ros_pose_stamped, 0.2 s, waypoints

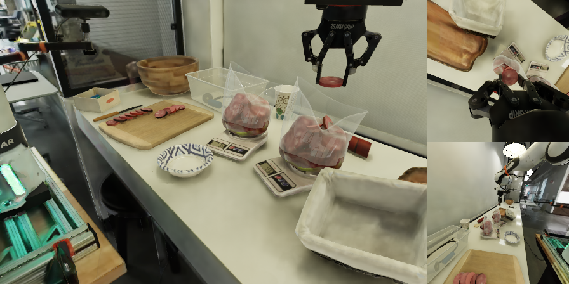R 558 -419 257, 1 2 -100, -36 93 1, 48. Camera 1 -667 416, 59 66 -47, 73 -68 -3
pose: {position: {x: 0.5575, y: -0.4185, z: 0.2569}, orientation: {x: -0.186, y: 0.983, z: 0.007, w: 0.005}}
gripper: {position: 0.0481}

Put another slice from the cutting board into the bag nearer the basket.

pose: {position: {x: 0.5805, y: -0.4294, z: 0.2006}, orientation: {x: -0.189, y: 0.982, z: -0.002, w: -0.005}}
gripper: {position: 0.0077}
